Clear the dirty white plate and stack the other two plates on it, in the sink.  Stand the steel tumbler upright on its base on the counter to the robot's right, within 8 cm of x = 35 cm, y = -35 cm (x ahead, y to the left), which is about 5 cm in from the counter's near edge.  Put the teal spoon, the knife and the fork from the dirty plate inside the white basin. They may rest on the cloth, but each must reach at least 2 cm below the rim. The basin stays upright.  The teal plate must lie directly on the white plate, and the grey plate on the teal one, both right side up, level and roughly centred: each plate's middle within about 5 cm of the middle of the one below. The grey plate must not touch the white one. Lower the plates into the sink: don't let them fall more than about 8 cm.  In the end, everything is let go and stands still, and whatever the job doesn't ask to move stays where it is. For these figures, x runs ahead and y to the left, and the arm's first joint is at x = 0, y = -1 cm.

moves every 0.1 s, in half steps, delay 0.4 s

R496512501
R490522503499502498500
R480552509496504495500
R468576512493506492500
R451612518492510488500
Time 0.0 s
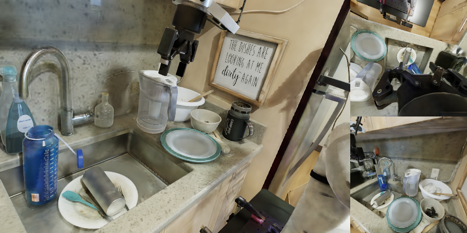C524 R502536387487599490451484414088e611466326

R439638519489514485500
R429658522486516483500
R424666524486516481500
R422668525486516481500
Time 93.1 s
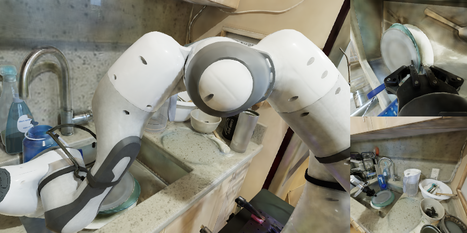C524 R450651381524576560472565429020e520517342

R499498504
R501498504
R501498504
R501498504
R501498504
R501498504501498497535
R501498504501498497535
R501496504501498497535
R507490508505500496525
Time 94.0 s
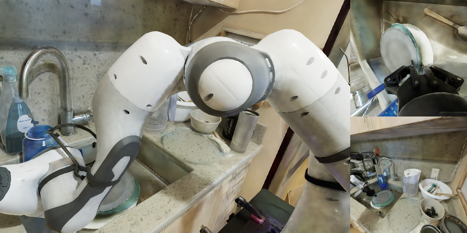C524 R450651381524576560471565429021e520517342

R507482508505500496515
R504482507505500496506
R504482507505500496500
R504482507505500496500
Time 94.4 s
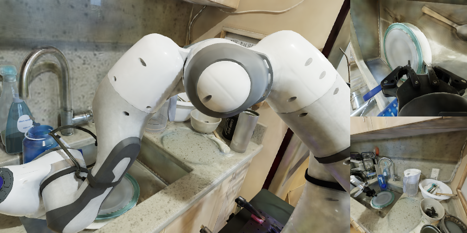C524 R449653380523578559471563428045e520517342

R504482505
R501486502
R500492500
hold
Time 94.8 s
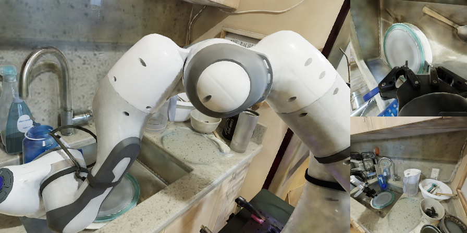C524 R450652381523577559472564428055e520517342

hold
R499498496498500501505
R498494494497500503505
R497490490495500504500
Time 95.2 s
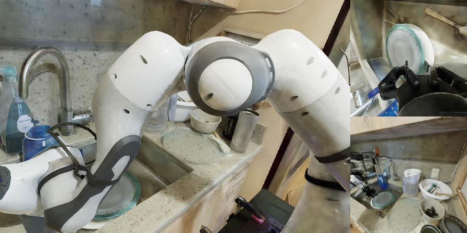C524 R450650381524576560472565429055e520517342

R496486487493500504500
R498482480490500503500
R498482475487500504500
R500478466485500505500
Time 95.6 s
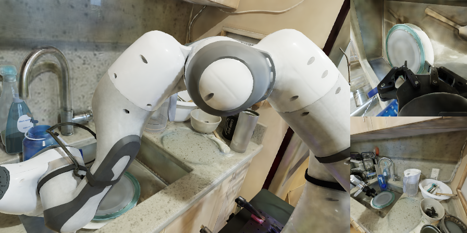C524 R450650381524576560472565429060e520516342

R502474461482502504500
R506462465480504504500
R509454470480506504500
R518428484481508506500
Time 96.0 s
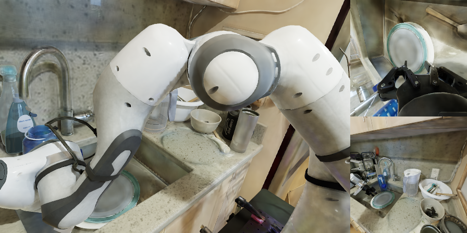C524 R448646380522577560472564428060e522514342

R525406494481510506500
R537386503481510506528
R547374508480510504528
R559364515482512504525
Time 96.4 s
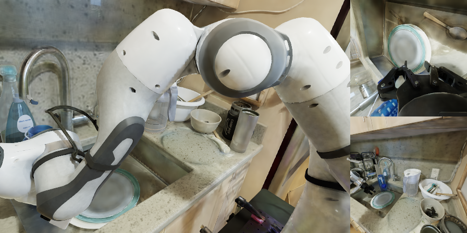C524 R446639377521580557471560426060e524508342

R569360520482514504515
R574368523485514505506
R574378523485514505500
R566400517487510504500
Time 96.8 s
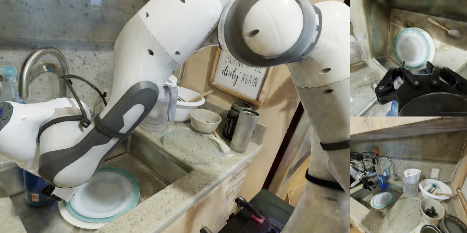C524 R449622380521583551466556424077e532496344

R558420511489510504500
R543448503489506504500
R532468496490506503500
R520488491490504503500
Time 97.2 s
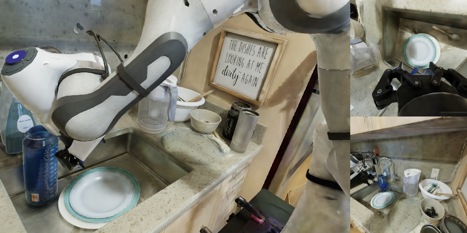C524 R457600386523586546461552424088e545483346

R511502488492504502500
R505508488492502502500
R500510487492502502500
R498510488492502502500
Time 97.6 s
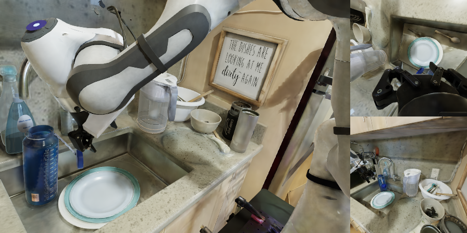C524 R463590389524587544458550424088e553477345

R498508488492502502500
R497508490495502504500
R496506495
R495504497
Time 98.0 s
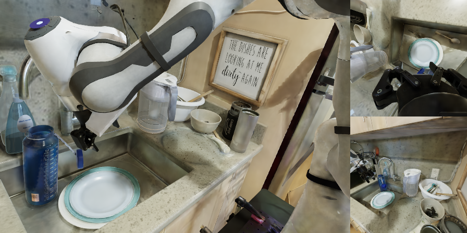C524 R464590389524587543458550424088e554476345

R496504499
R496502499
hold
hold
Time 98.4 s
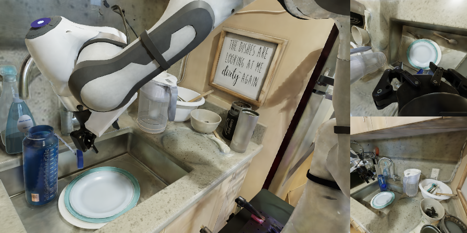C524 R464590388524588541457548423088e554476345

hold
hold
hold
hold
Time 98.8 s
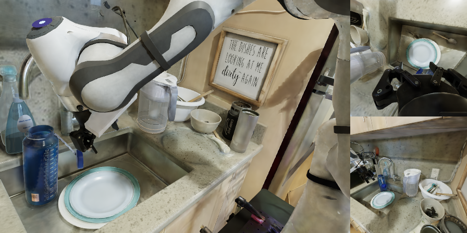C524 R464591388523588541457547423088e554476346

hold
hold
hold
hold
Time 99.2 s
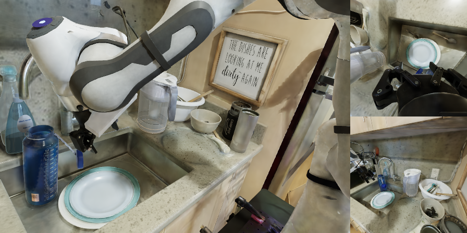C524 R464591388523588541457547423088e554476346

hold
hold
hold
hold
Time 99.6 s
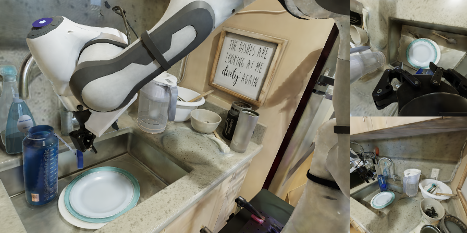C524 R464591388523588541457547423088e554476346

hold
hold
hold
hold
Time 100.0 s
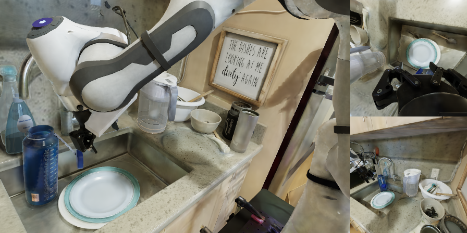C524 R464591388523588541457547423088e554476346

done
